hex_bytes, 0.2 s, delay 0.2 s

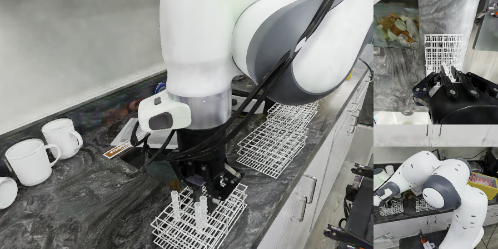R 10 341 326, 1 100 0, 81 0 -59, 27. Camera 414, -3 49 87, 100 7 0

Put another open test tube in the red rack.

7FD7FE7FB800800800B2A
